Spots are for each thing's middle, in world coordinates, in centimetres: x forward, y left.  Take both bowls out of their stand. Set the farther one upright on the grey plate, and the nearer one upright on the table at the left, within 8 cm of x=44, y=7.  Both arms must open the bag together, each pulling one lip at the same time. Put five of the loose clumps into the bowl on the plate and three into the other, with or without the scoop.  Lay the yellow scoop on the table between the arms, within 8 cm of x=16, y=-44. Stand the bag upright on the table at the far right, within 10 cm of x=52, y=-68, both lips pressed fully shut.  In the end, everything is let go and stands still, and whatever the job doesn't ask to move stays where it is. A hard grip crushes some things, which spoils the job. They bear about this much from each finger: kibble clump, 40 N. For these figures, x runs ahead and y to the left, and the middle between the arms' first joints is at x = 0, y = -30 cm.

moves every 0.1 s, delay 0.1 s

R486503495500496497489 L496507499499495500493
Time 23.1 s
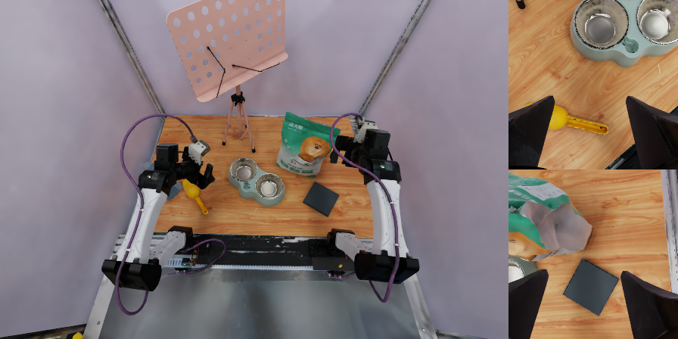C559 R582669368501563578599510490085 L451680357554561558575496434084

R472506490501492495489 L492513497498491500493
R460509485501488493492 L488519496497486500495
R470504487502492494500 L490512498498487500500
R474501489503494493489 L490509500499486500493
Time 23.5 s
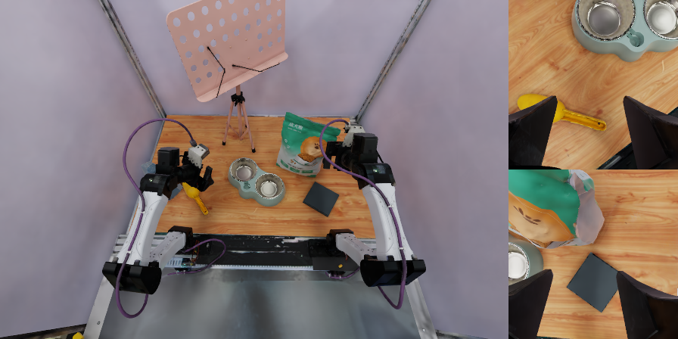C559 R572672364494564576600506502074 L448686355549565559580495440078

R473503491503494492489 L490509502499485500493
R466507490502492491492 L490513500499484500494
R473505493502494494500 L492510500500487499500
R476503498503496494490 L492508501500486499493
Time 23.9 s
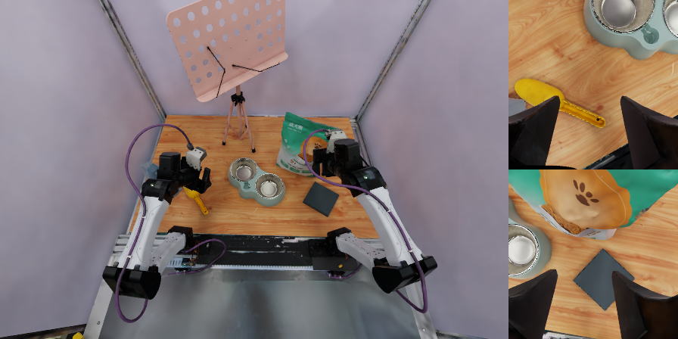C559 R560674360488565575599499517063 L445690354540567562587494451071

R473504501502495494490 L492508502500485499494
R464507503502492492493 L491510502499483500495
R469506505502494494500 L493508502499486500500
R470506510503495495491 L492507502500485499494
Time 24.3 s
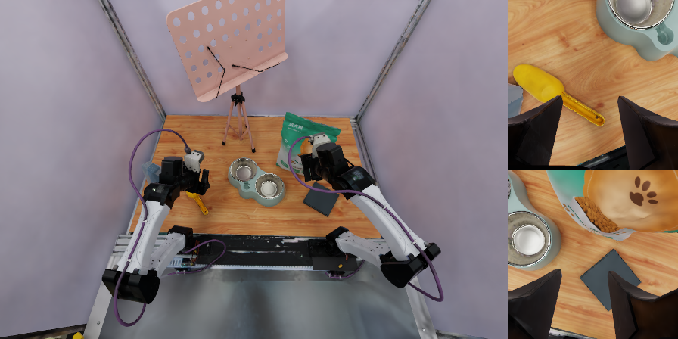C559 R550677358484567573596491528054 L443694352531569565593493463065

R469504514504495496491 L492507503500484499494
R462506517503493496493 L491510501499483500500
R467504515503494497500 L493507502500486500500
R467502519504494497492 L492507502500485500494
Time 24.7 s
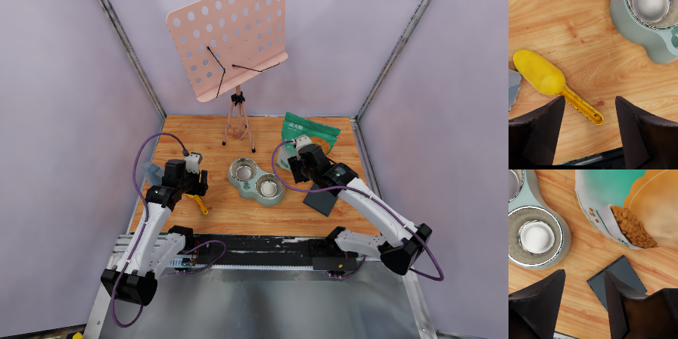C559 R540683360483570569592486537045 L441698352522572566597493475059

R466497523506493498492 L492508502500484500494
R459498527506490498494 L491510502500483500500
R465495524506492499500 L493508502500486500500
R464495525506491500494 L492508502500485500495
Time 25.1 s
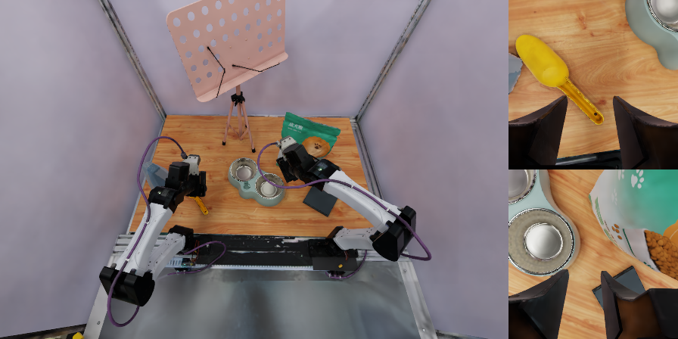C559 R533688363482572567588482544037 L439701351514574566599493486054

R462495526505490500494 L492508502500484500495
R456497530505489500495 L491512502500482500500
R461498525504490501500 L492510502500485500500
R462500525504489501500 L492510502500484500500
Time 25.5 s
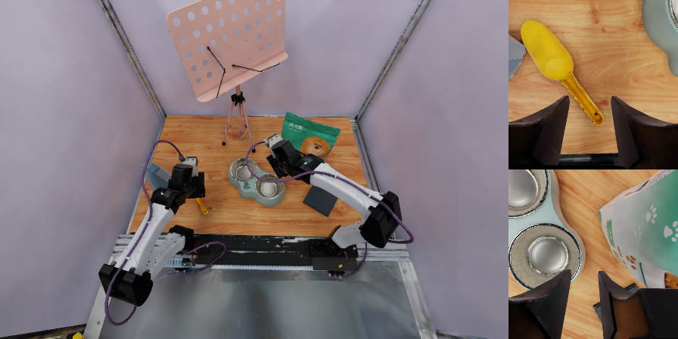C559 R524692369480573565584478550031 L437705350506575565600493499049

R462500526504489501500 L492509503500483500500
R456500531504488501500 L491512502500482501500
R462500527503489501500 L492511502500485501500
R463503526503489501500 L492511502500484501500
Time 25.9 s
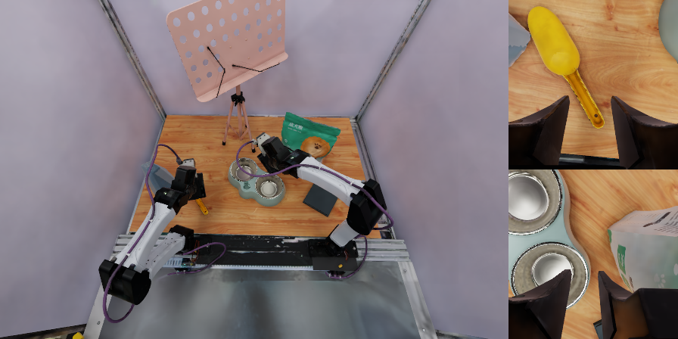C559 R514698376477575562577476559031 L435709349496577563599494514049

R463503527503488501500 L492510502500483501500
R459504532503487501500 L492512502499482501500
R465502527503489501500 L493511502499485501500
R467505527502488501500 L492510502500484501500
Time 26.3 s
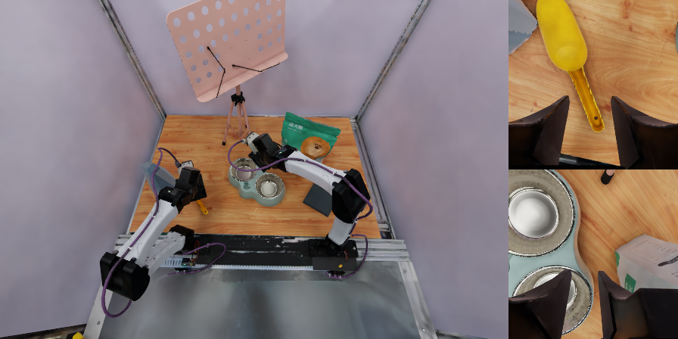C559 R505703383473577558570475567031 L433713349487579559596495527049

R469505526501487501500 L493509502501484502500
R468505529502487501500 L494508502501484502500
R471507527501488500500 L494508501500485502500
R481503520501491500500 L494505501501488502500
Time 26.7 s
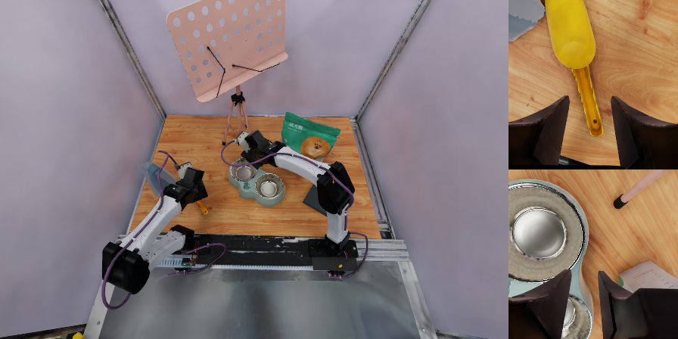C559 R497709389469579553562474574031 L432717348479581555592497539049

R484500518501491501500 L494504501501489502500
R488498515501491501500 L494504501501489502500
R489499514501491500500 L494505500500489503500
R490502513500492499500 L495505500500490503500
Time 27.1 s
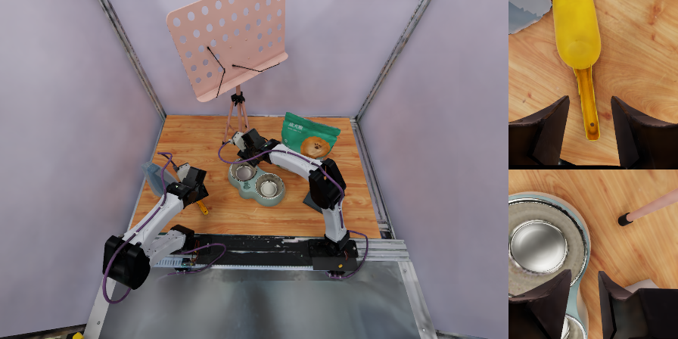C559 R493712393465579550556474579031 L432719349475582552588497548049

R491503511500492499500 L495503500500492503500
R492501510499493500500 L495502499500492503500
R493500509500493500500 L494501499500492503500
R493499510500494500500 L494501499500493503500
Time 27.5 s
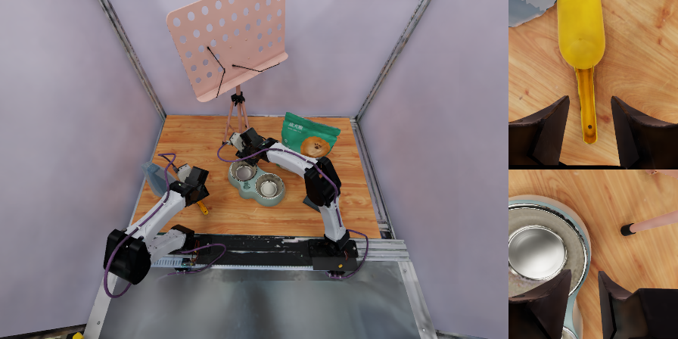C559 R491714395464580547550474583031 L431721349471582549585498553049

R494499509500495500500 L494500499500494503500
R495498507500496501500 L495499499500495503500
R497496506 L495498499500496503500
R498495505 L495497499500497504500
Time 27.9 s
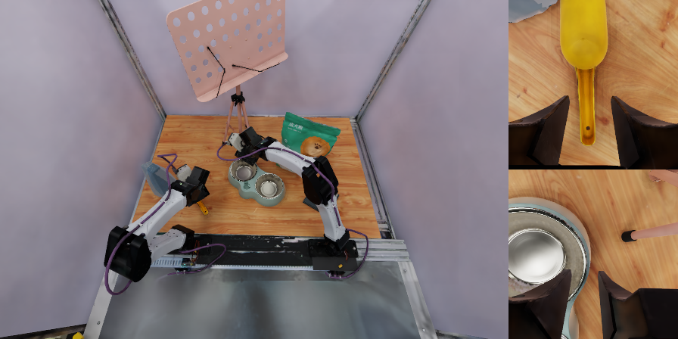C559 R490716396463581545546474585031 L431721349470583547582498557049

R498494505 L495497499500498504500
R498494505 L495497499500498504500
R498495505 L496496500500499503500
R498497504 L497496501
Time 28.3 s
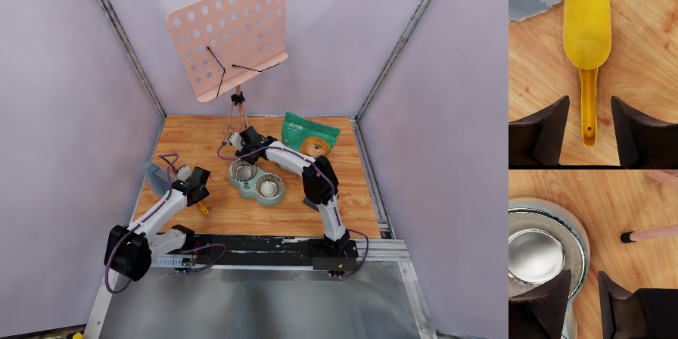C559 R490715397462581545545474585031 L431722348467582546582500558049

L499496502
L500496503
L501497503
L501498502
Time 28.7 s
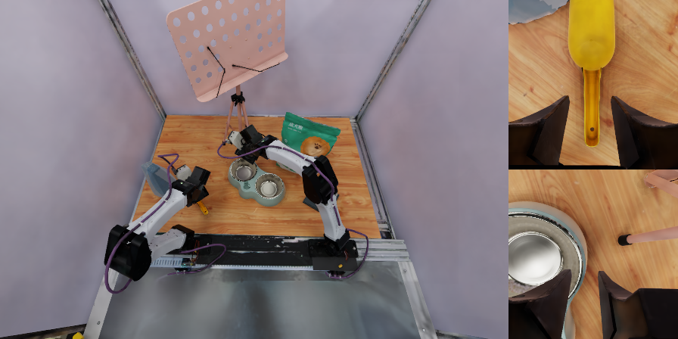C559 R489714398461580545545474585031 L430721348466582546581501558049

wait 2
R499504500 L500509502
R498508500 L499516504
R498511500 L498521505
R497513500 L497525503
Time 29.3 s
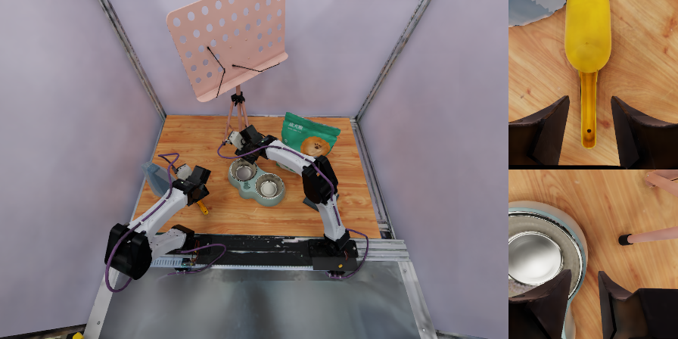C559 R489715397461581545545474585031 L430722350466581547581500558049

R497514499 L496524501
R498514499 L497520501
R499514498 L498518501
R499514498 L498517500
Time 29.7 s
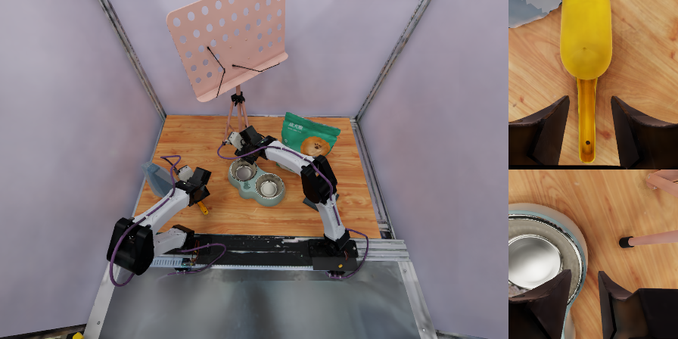C559 R489716398461580545545474585031 L430726351466581547581500558049

R499515497 L498518498
R499517497 L498518497
R500516497 L499517496
R500514497 L499514496
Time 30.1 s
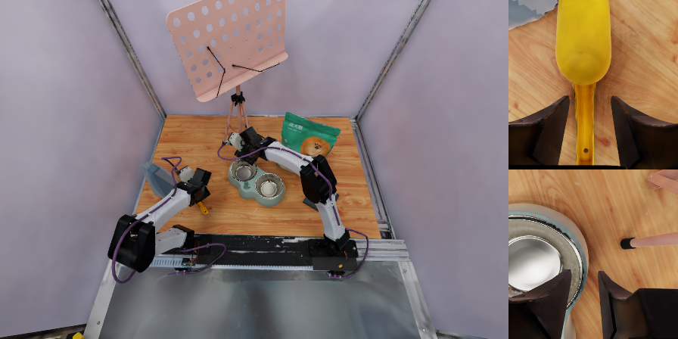C559 R489717398461580545545474585031 L430728352466581548581500558049

R500511497 L499511495
R500510497 L498510495
R500509497 L498510494
R500509497 L498510494
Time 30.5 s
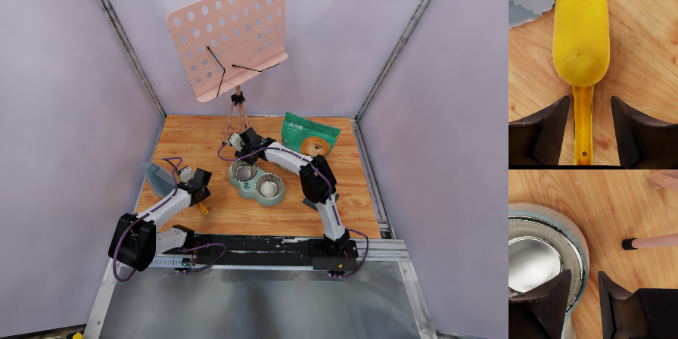C559 R489719398461580545545474585031 L430730352466581548581500558049

R500508497 L499509494
R500504499 L501505497
L502502499
L502501500
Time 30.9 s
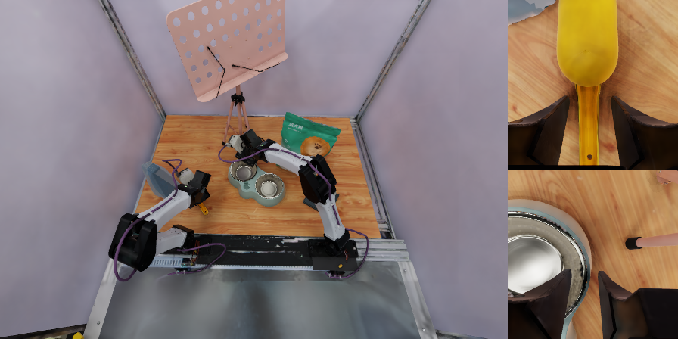C559 R489721398461580545545474585031 L429732351466581547581501558049

hold
hold
hold
R500500499500500500470 L499500499500500500460
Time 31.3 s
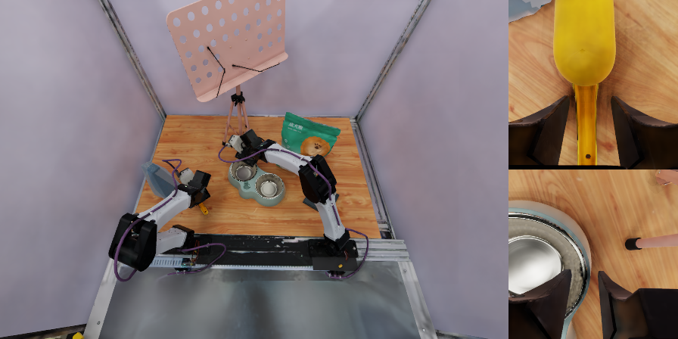C559 R489721398461580545545474585031 L429732351467582547582500558049

R500500499500500500470 L499500499500500500460
R500500499500500500481 L500500499500500500472
R500500499499500500489 L500499500500500500486
R500500499499500500489 L500499500501500500486
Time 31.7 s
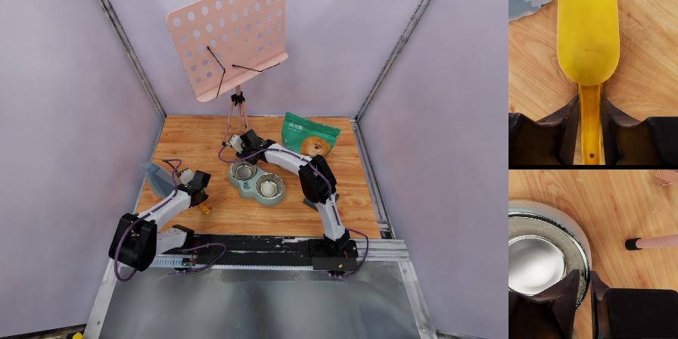C559 R489721398461580545545474585012 L429732351467582547582500558024

R500500499499500500489 L500499500500500500486
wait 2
R501496500495500502490 L500487500
R501491500490500504490 L500474500
R501486500486500506490 L500462500
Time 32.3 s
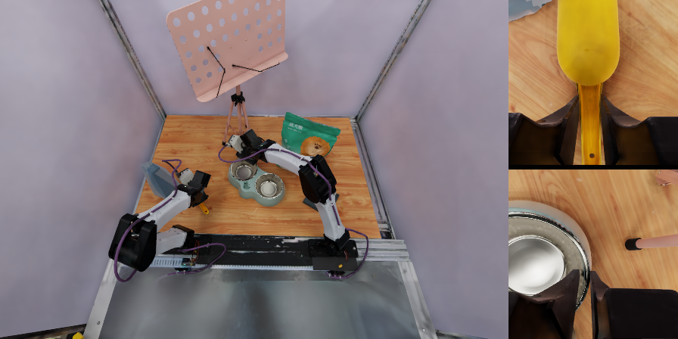C559 R489721398461580545545474585012 L429732350467582547582500558024

R501483500483500508490 L501453504
R502478498483500509490 L501452503
R503475497482500509491 L499455498
R502470495486500507492 L498469496
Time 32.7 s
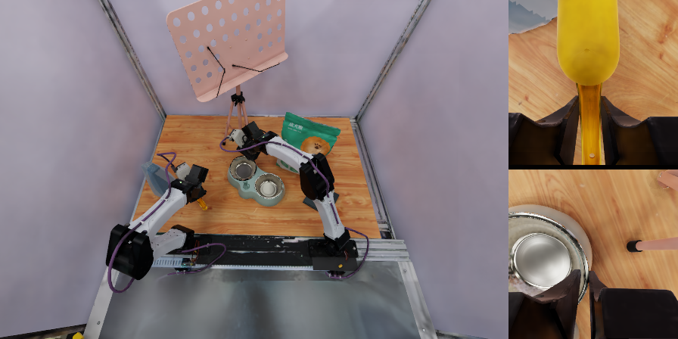C559 R488717399455583534547489588009 L430720351467581549582498558024

R501468494490500505492 L498481496
R501470491493499503493 L498491496
R501474491495499502493 L499493499
R501479493496499501493 L500492502
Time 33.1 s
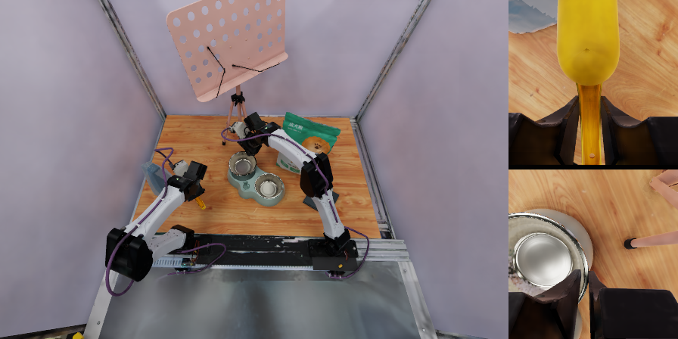C559 R488709400452583530548496588009 L429715350467582546582501558024

R502483494496499501493 L501492504
R501484495496499501493 L501494504
R501484495497499501493 L501497503
R500483496498499502493
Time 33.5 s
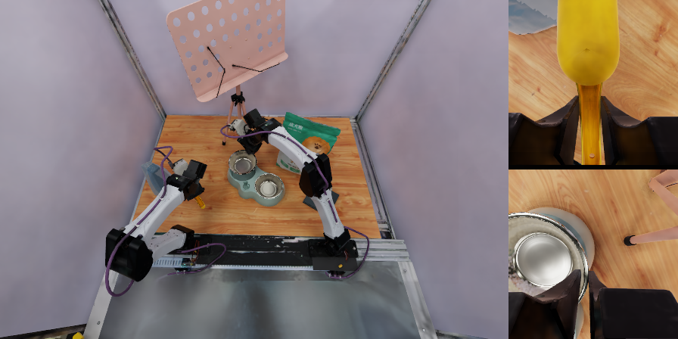C559 R489705399453584528548498588008 L429713350467582547582500558024

R500483496498499502493
R500484496
R499486497
R500490497
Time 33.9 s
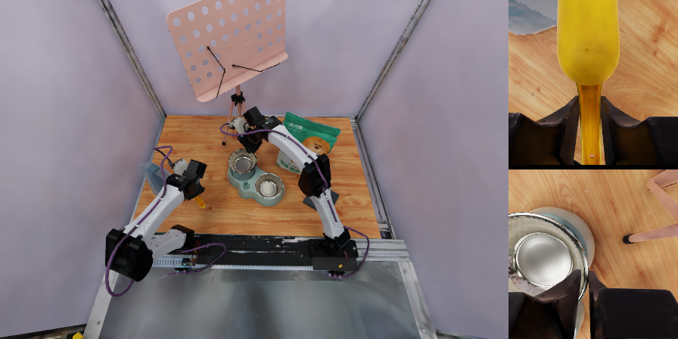C559 R489703399453584528548498588008 L429713350467582547582500558024

R500491497
R499492498
R499491498
R499492499
